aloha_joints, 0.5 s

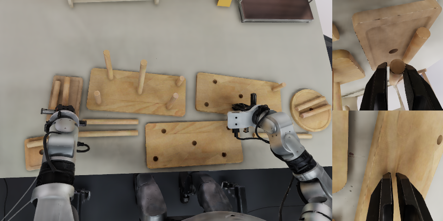R joints -40 -47 37 -4 -27 20 55, 356 -137 26, 50 25 -83, 81 19 55, 4. L joints -53 91 -67 15 94 -30 -4, 324 384 49, 62 24 -75, -2 96 28, 14. Camera 146 204 704, 26 -15 -95, 0 -99 16
[-0.920, 1.592, -1.165, 0.264, 1.639, -0.531, -0.069, 0.18, -0.706, -0.819, 0.646, -0.064, -0.468, 0.353, 0.967, 0.05]

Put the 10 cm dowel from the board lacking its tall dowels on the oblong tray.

[-0.884, 1.530, -1.186, 0.374, 1.696, -0.468, -0.005, 0.00, -0.693, -0.821, 0.649, -0.073, -0.476, 0.362, 0.961, 0.05]
